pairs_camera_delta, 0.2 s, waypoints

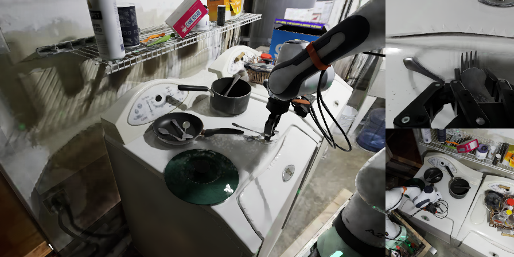R 292 26 850, -2 82 57, -55 47 -69, 37. Camera 548, 2 -81 -58

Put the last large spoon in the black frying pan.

position x=+1 y=-1 z=+3 rotation rx=+0.4 ry=+0.3 rz=-0.3 grip=-37
